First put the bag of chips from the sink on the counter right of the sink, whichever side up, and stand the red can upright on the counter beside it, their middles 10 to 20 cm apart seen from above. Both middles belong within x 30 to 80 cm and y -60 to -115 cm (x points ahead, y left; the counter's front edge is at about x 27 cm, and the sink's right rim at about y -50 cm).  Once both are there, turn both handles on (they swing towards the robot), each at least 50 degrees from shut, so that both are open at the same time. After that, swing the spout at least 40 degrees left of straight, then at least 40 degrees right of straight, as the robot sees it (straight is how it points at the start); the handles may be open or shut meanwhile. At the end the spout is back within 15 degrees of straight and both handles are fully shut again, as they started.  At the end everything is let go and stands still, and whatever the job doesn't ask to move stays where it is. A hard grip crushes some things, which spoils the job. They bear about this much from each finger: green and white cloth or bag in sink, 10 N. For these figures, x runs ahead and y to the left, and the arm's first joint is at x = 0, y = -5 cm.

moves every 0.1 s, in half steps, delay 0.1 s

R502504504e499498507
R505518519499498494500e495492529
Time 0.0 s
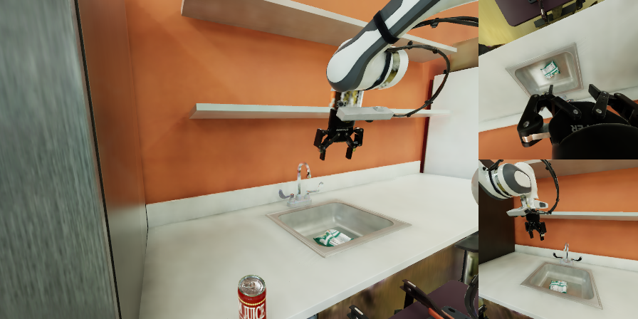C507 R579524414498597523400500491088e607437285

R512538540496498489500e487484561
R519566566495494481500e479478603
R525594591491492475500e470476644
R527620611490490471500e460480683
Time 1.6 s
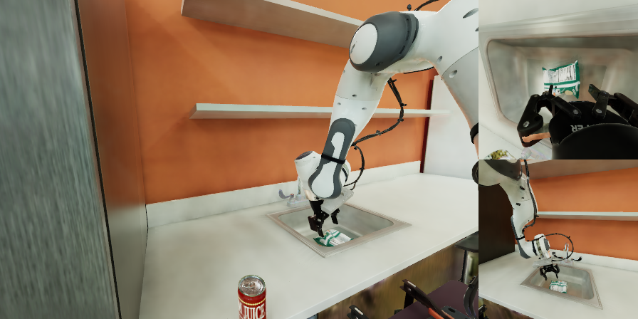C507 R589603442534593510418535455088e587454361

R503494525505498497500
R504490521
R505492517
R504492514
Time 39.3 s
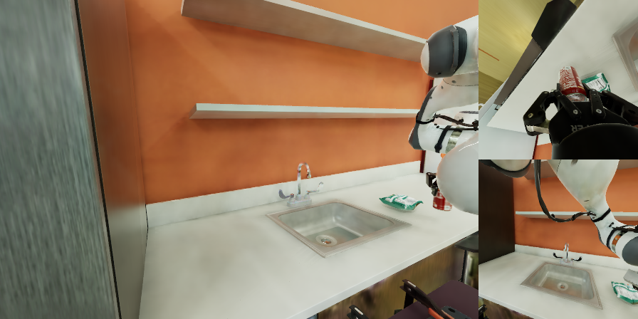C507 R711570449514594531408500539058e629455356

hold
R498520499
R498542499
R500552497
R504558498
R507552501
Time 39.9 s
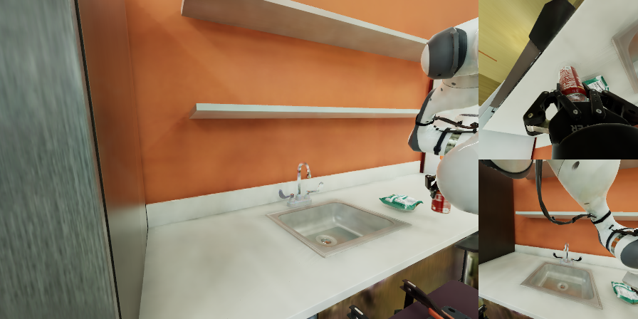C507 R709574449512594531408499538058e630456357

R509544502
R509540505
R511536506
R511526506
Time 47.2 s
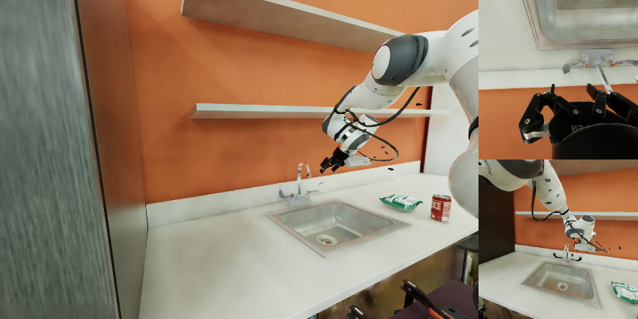C507 R614554510474576560408499462080e607460368

R505494509
R502494507
R499496504
R498498503
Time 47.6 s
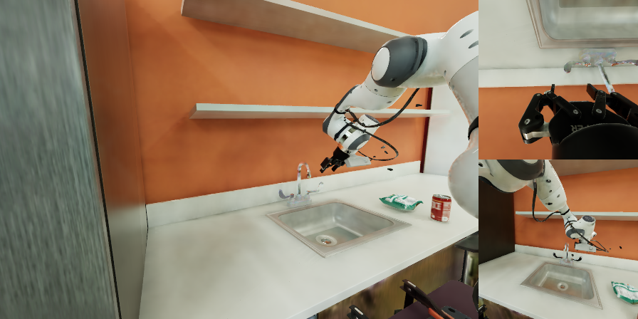C507 R615554511475575561408500461080e607461369

hold
R494508521502502501460
R489514540502502501460
R486522560502502501460
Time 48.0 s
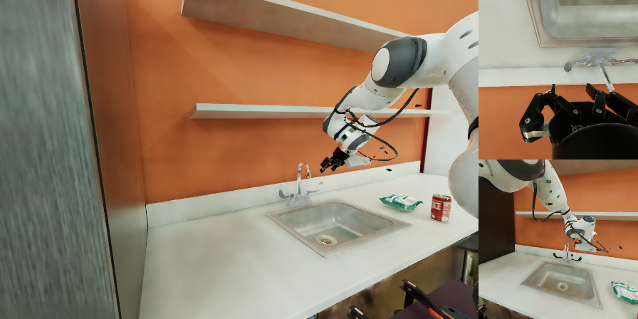C507 R615553512474574562408500461073e607462370

R483528573500502500460
R481532579499502502460
R482534580497502500460
R487538571496502499460
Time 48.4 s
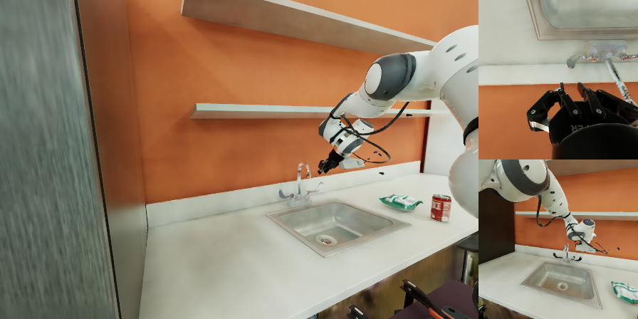C507 R612557521474573563408500462036e607469375

R491540559496500499469
R494544546496500499478
R496546538496500499487
R499548524
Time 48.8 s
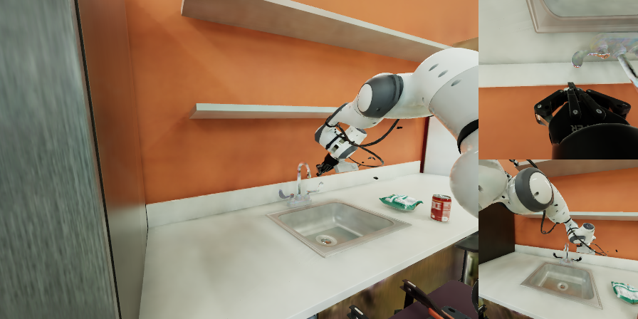C507 R611562528474573563408500462002e606478381

R496548515
R496546505
R497542498
R500532484
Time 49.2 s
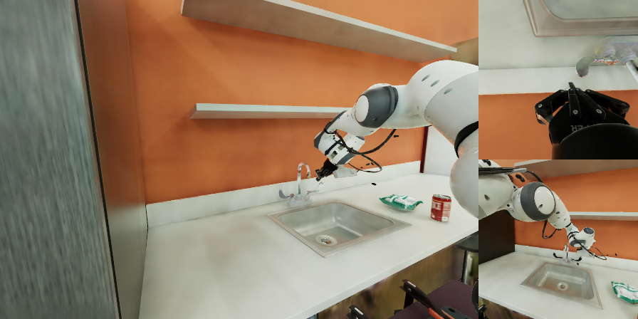C507 R611570530474573563408499462000e606484383

R503520474
R503510461
R503506448
R499500430
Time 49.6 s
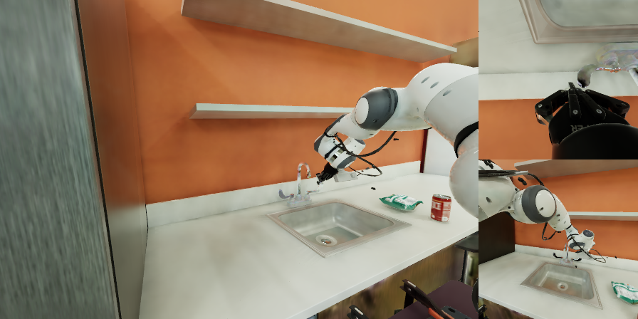C507 R612575529475573563407500463000e607485384

R496496415
R493498400494498498500
R490502390493496499500
R484502385493496499500
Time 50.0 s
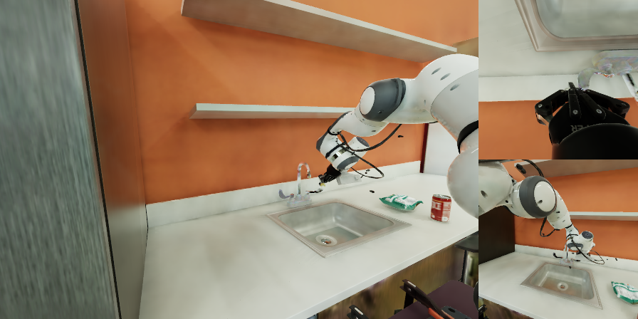C507 R613575523475572564407500463000e609480381

R478502383493496499500
R472502384492496497500
R467502384492496497500
R460502389492496497500
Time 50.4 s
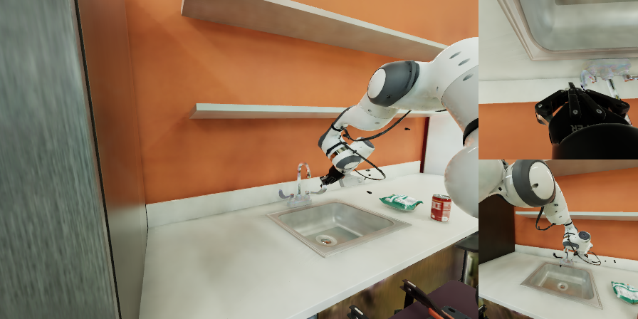C507 R610575513474572564407499463000e611472377

R456500391492496497500
R477476397492496497500
R500450400494498495500
R499438395495498496500
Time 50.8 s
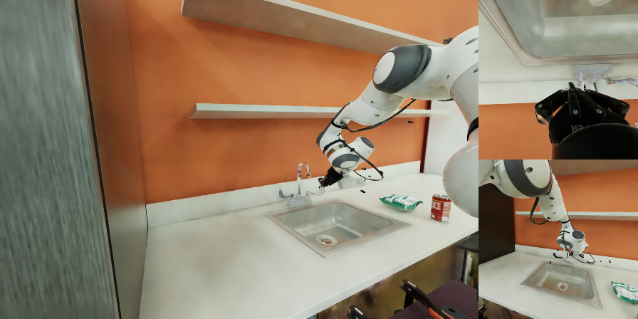C507 R605574504474573564407499463000e611465372

R489430389
R478440399
R455460403496496499500
R436478406495496496500
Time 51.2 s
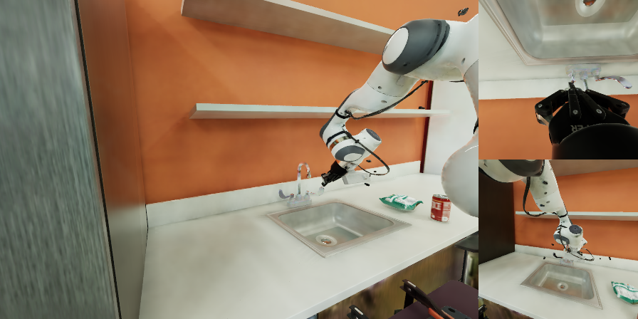C507 R604566495474573564407499463000e610457365

R422492408495498496500
R438496423
R435488431
R433480439
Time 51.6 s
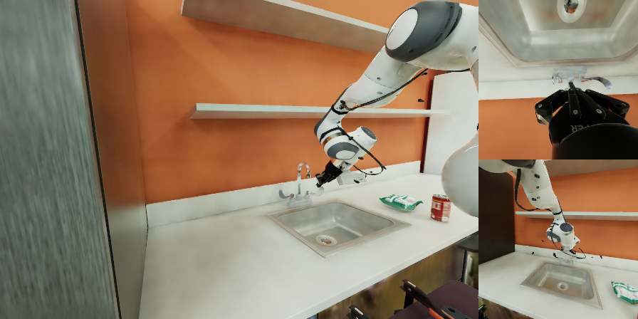C507 R593566486474573563407499463000e607452360

R424472442
R436474449
R429472454
R427472460
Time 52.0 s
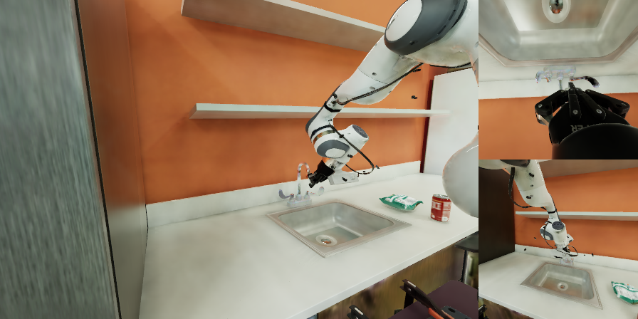C507 R582564482474574562407499462000e604450358

R420470462
R438476466
R438474484
R439472503
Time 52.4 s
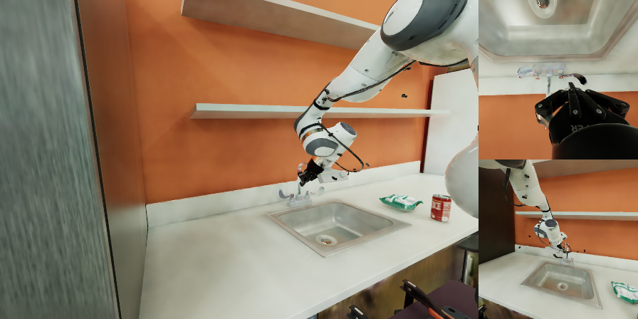C507 R570561480473574562408499461000e599450357

R432470518
R445478515
R439480518
R438478527
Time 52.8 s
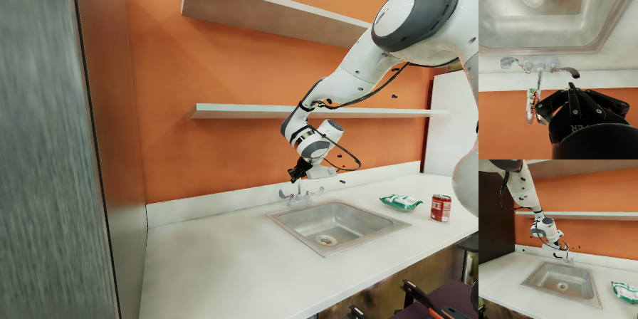C507 R560558483474574562408500461000e594450357

R437476534
R436490542
R440506547
R449522554
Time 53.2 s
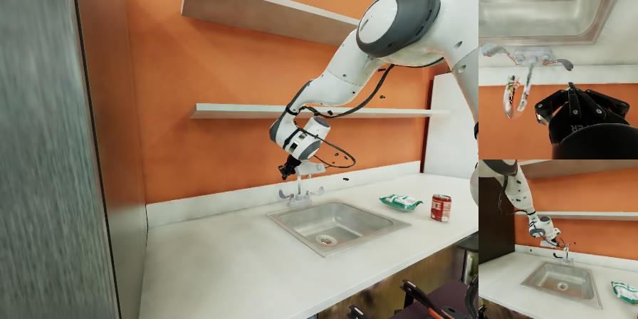C507 R551554487475574563408501462000e585452357

R454530561
R460536560
R464538555
R468542546
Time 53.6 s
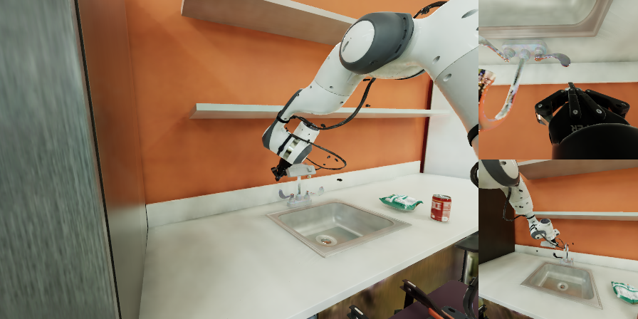C507 R544558495475574563407500462000e580457362

R473544537
R480546528
R487546520
R493544512
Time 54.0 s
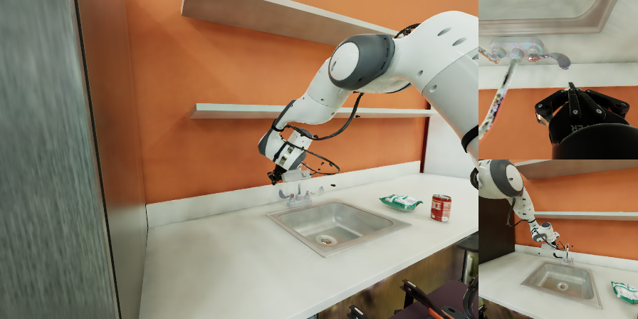C507 R541565499475574562407500462000e577464367

R495542506
R504534498
R513530490
R521516481
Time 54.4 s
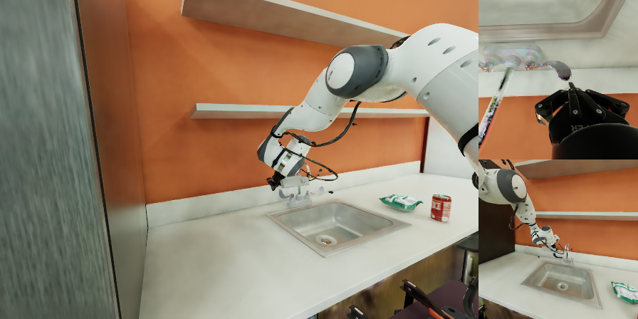C507 R540572499475575562407500463000e577467370

R526508470
R535502459
R541500448
R548500439
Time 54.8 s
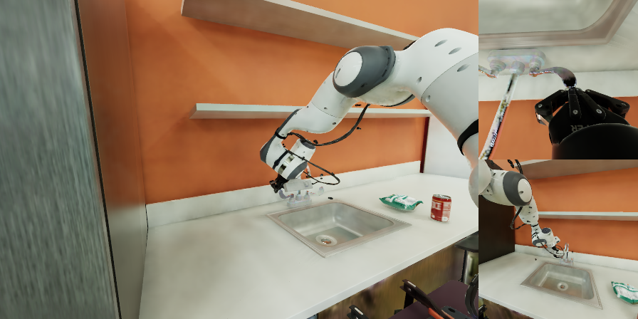C507 R544574498475574563407500463000e584468373

R556502429
R560502425497496498500
R562504422497494498500
R564502428495494496500
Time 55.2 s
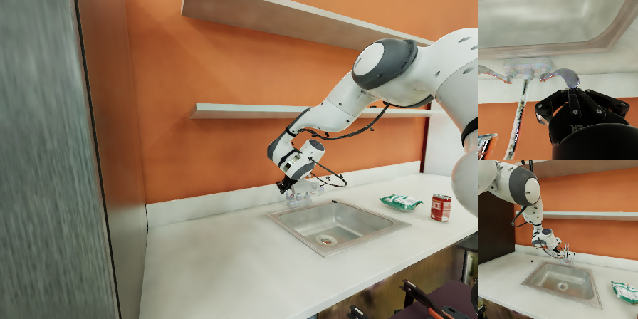C507 R552575493475573564406499465000e596467374

R563504433495492496500
R563506440497492495500
R562506444497492495500
R552494434497492495500
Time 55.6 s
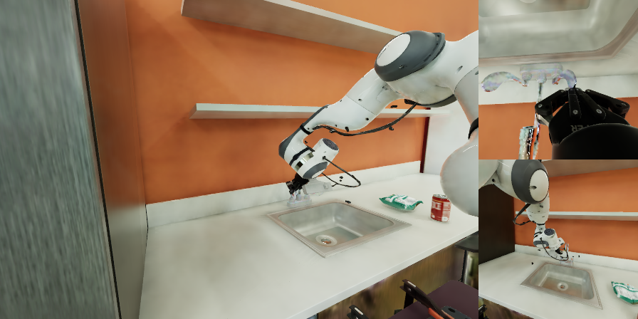C507 R563574490475573564406498465000e609465372

R545484424495492493500
R540456399495492493500
R541434377493494492500
R558434395493494492540
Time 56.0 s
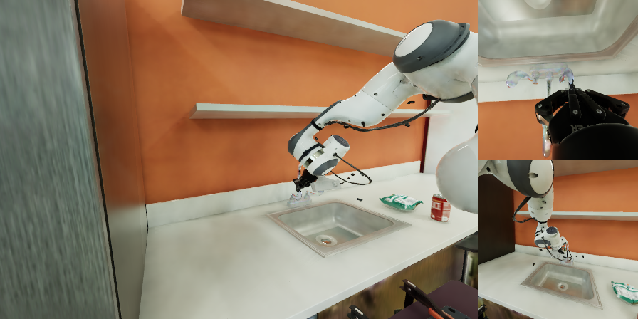C507 R569569486474571565407497465000e616462368

R569448422492494491540
R570462451492494494540
R559472468492496497539
R540482473492496497530
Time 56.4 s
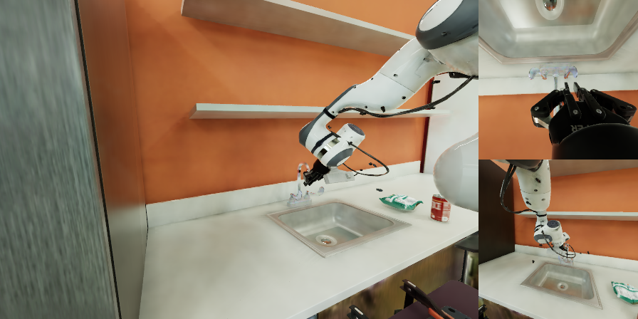C507 R580560480474572564407499464024e620453358

R531474486495496496521
R531464499495494496512
R524468499495494496500
R515476497495496496500
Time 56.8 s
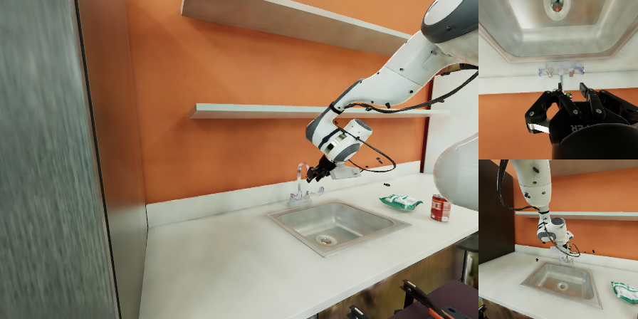C507 R586557481474572564407499464050e620450354

R503486490495496496500
R492496484495496496500
R491498483495498496500
R494500482495498496500
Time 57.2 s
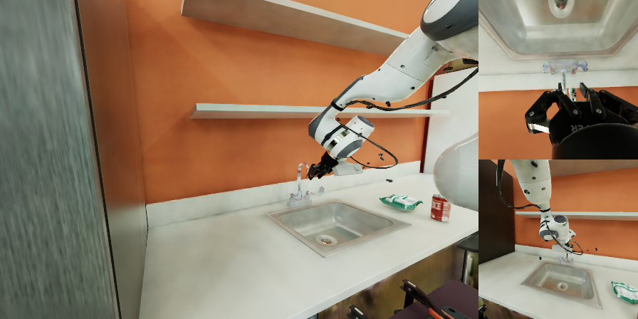C507 R587554483474572564407499463050e618449353

R496500482495498496500
R498500483
R501500486
R503502490
